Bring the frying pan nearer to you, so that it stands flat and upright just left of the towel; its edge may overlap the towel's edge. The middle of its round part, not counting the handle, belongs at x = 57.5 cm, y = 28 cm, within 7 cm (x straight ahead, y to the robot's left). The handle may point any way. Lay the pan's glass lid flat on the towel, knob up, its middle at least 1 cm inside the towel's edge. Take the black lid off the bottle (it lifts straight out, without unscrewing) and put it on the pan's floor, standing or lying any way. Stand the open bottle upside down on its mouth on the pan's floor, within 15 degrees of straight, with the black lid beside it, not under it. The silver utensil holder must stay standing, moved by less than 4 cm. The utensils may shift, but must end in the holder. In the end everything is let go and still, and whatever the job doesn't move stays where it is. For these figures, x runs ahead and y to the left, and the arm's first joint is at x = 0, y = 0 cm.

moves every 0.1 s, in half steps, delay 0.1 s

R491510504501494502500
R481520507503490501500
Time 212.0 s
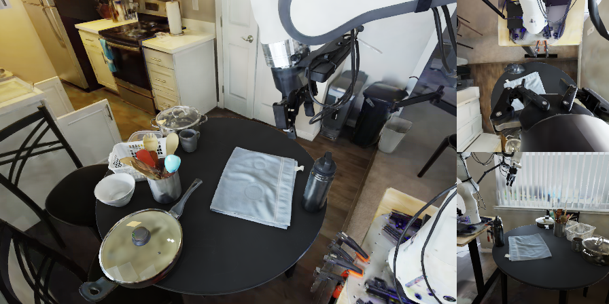C540 R544583373533594495440517422089e627504323

R457546517504476504463
R436570525509462504463
R415598536513448507467
R402618540515438508477
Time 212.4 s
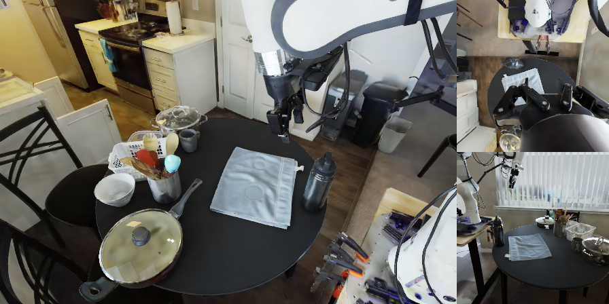C540 R537591376530595502451518415065e623505326

R392628543515432508487
R390630544513430509500
R386628545513430509500
R386624545513430509500
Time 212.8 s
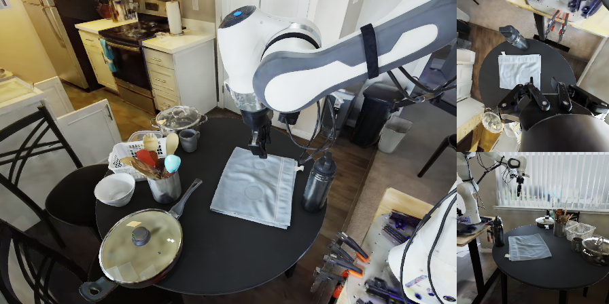C540 R522608381523596517476522405052e614506331

R384624545513428509500
R383624543513428509500
R382624541514428511500
R380624542514430511500
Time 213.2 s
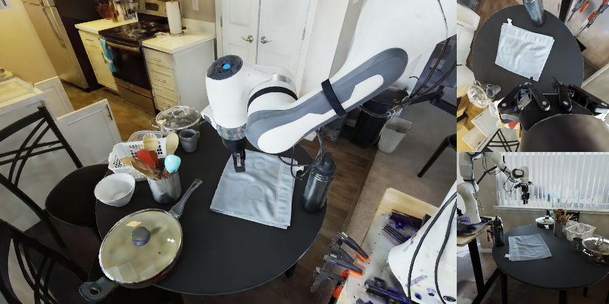C540 R504629389508595531513530406052e601511341

R378624543513430509500
R376622546513432509500
R378616547513434509500
R381614548512438510500
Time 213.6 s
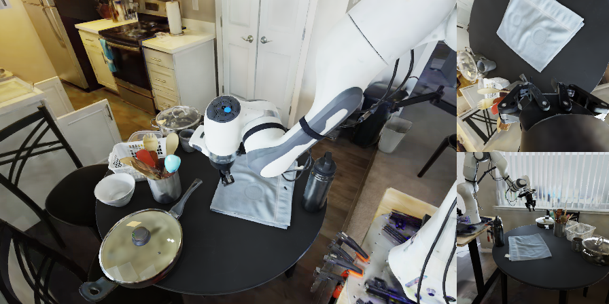C540 R488647394491592537542538417052e588519350

R391606545512442510500
R399598544512446510500
R406592540513448507500
R410588538513450507500
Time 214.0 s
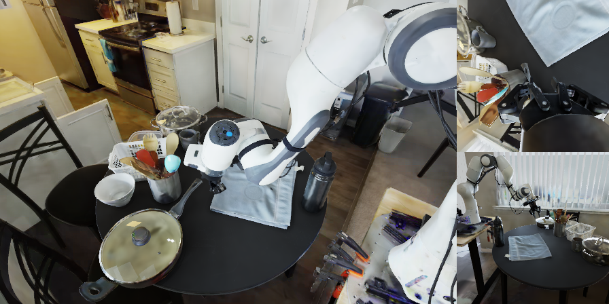C540 R477661399479590537559542431052e578530357

R415580536511454508500
R420572533511458508500
R436554528508468507500
R446538522508476507500
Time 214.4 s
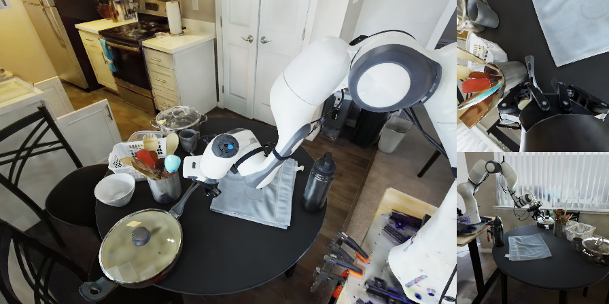C540 R469674404469588535570547446052e570541363

R460518513507484505500
R469504509504488504500
R475494504504492503500
R481492503504494503500
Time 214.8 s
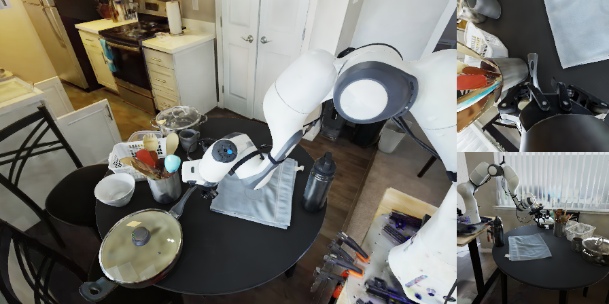C540 R465678406465587535573548452052e567547364

R486492503504496503500
R487494502
R490496503
R494498501
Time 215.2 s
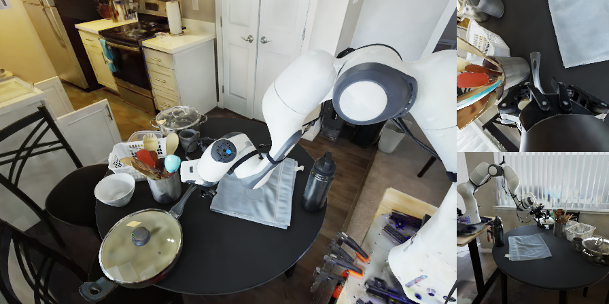C540 R463677406464586535574550454052e566547364

hold
hold
hold
hold
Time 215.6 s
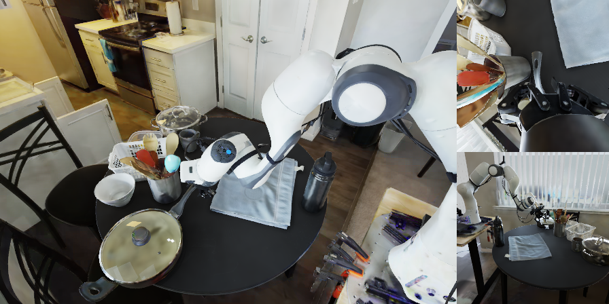C540 R463677406463586535574550455052e566548364

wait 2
R497504504
R492510506498498501500
R481526516
R472540525498494501500
R466554530500494500500
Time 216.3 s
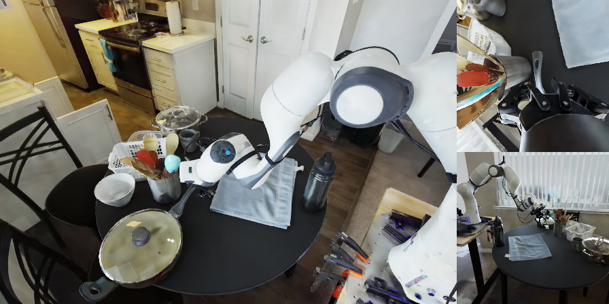C540 R461678407463586535574550455052e565550364

R461562535497492499500
R464558531497494499500
R467552528
R475538521
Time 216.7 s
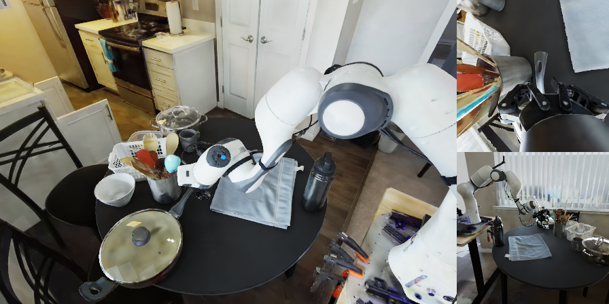C540 R458686410463586535575550457052e563558367

R479526515
R485514510
R490506507
R496502506
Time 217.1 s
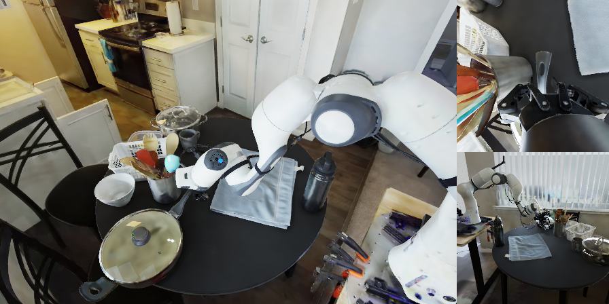C540 R455690412462586535575551457052e561564369

R500500504
R502500504497500499460
R504502503499500498460
R503502501501500497460
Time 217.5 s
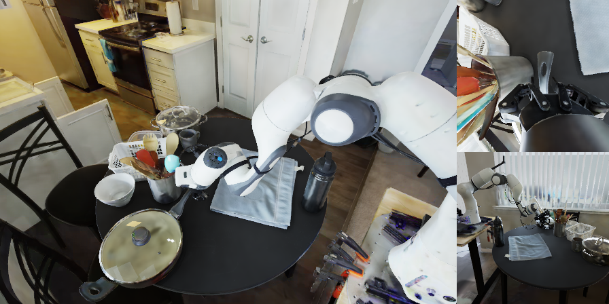C540 R454690413461586534574551456043e562564370

R502502499501500497462
R501502497501500497473
R501500497500500500477
R501500497500500500477
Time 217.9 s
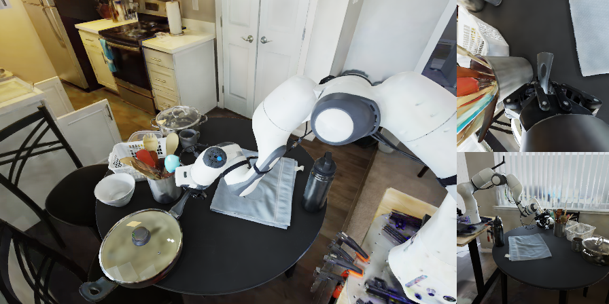C540 R455690413462586534575550457024e562564370

R501500497500500500477
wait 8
R504498498
R505494497
R524486499500504500490
R541478502500508500490
R572470505500516500490
R599462511500520500490
R623456515500526500490
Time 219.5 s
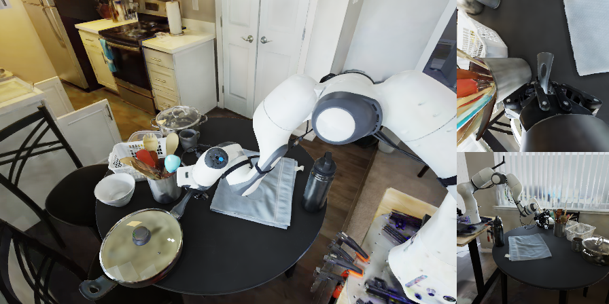C540 R458690412463586535574550454023e562562369

R636452517500528500490
R642452516502532499490
R642452512503532501490
R640452502503534501490
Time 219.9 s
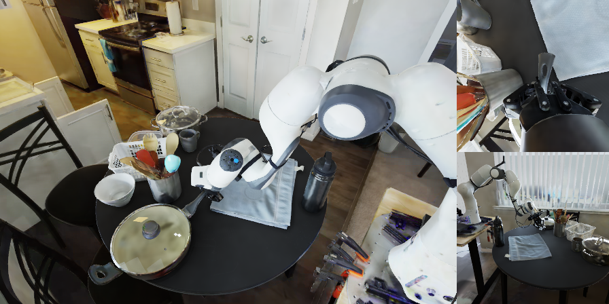C540 R476690413469587539567549444023e563553363

R638452494501536502490
R635454484501538502490
R637454479502540504490
R636454473504542503490
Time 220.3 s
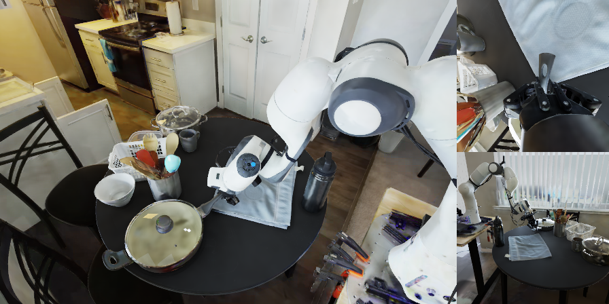C540 R491690410475587542559548435023e564546357

R633454467505544502490
R630454460505544502490
R626452453506544504490
R622454444506546504490
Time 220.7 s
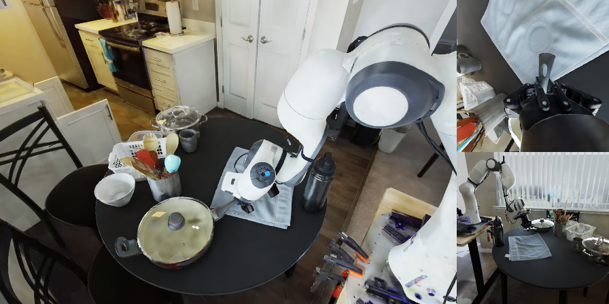C540 R510690402486588546544547423023e568537352

R615454436506548504490
R605456428506548504490
R596456423505550502490
R585456420505548502490
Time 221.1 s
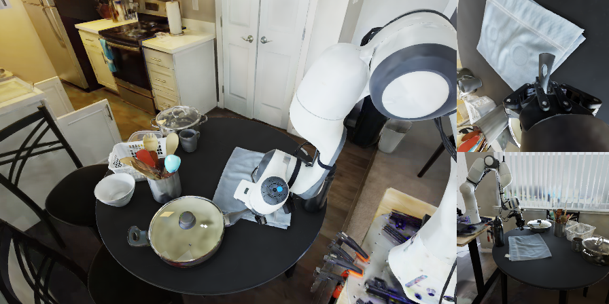C540 R524689389496588548527547416023e571531346

R576458420508548503490
R565458425508546503490
R557460431506544504490
R547464446506538504490
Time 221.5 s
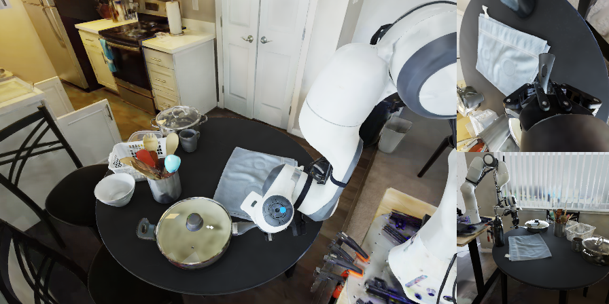C540 R532689375507587548509547412023e573527341

R538468459506532504490
R529478477506526504490
R523488488506520504490
R519496502508516503490
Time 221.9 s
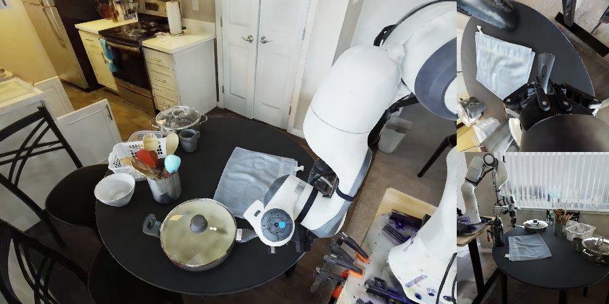C540 R535689367511587547501547412023e574526338

R516504510508512503490
R513504513507510501490
R510504515507508501490
R508500516505508502490
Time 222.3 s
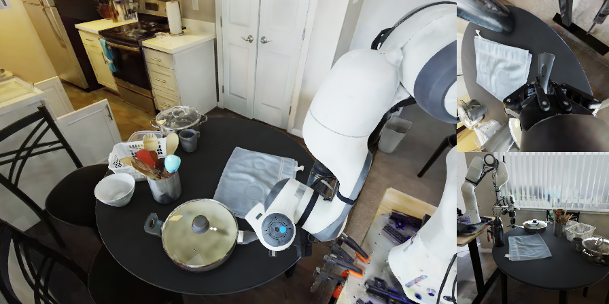C540 R536690366512587547498548412023e573527337

R506500517505508502490
R508500516505508502490
R508500516505508502490
R508500516505508502532
R506500517505506502532
R506500517504506500532
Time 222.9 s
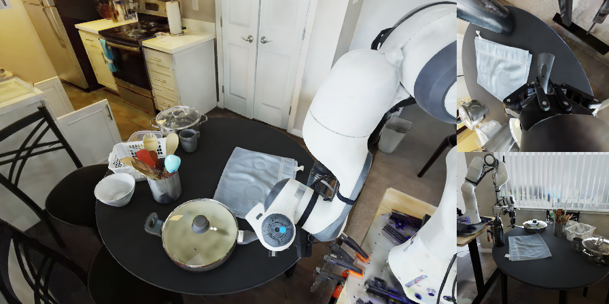C540 R537690367514586549495550413032e573527337

R498502505500498500523
R492500497498496501513
R490498494
R490498494
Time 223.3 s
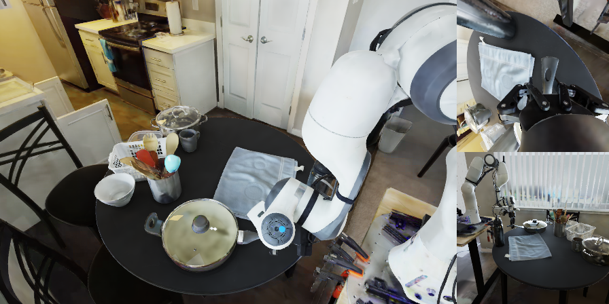C540 R538690369515586549493551414055e573527338

R490498494
R492498493
R494500492
R497500495
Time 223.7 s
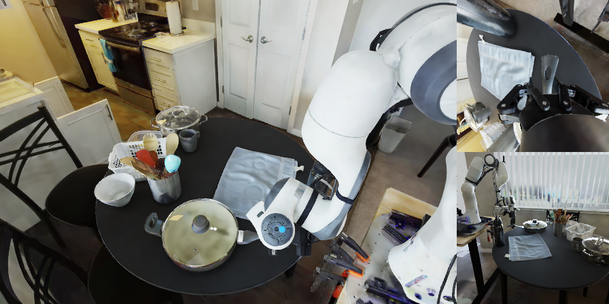C540 R537690369514586549494550414055e573527338

hold
hold
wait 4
R501484497
R499470494
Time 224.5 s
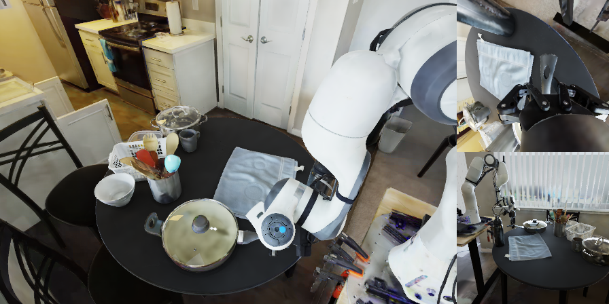C540 R537690368513586549495550413055e573527337

R484438486498502501500
R472410480495508503500
R443392484487518506525
R420384493482526509525
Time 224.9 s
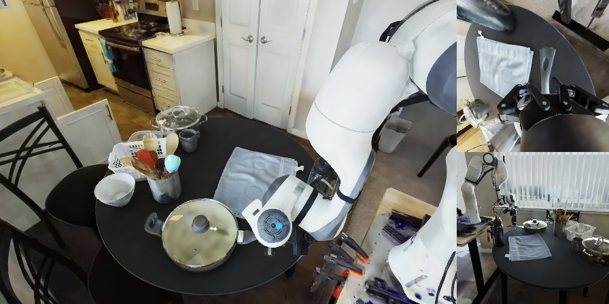C540 R531684366512588547493548412057e576524337

R391398505473532513521
R368416514470536515511
R354446517465538515500
R349472515464540513500
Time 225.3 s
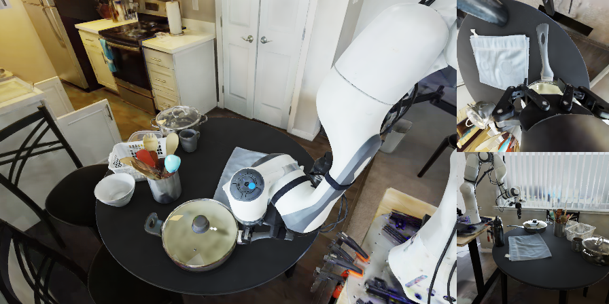C540 R514668365509594533476534409080e584519339

R344498510463540512500
R340518506462538512500
R347532502463536512500
R355536501464534509500
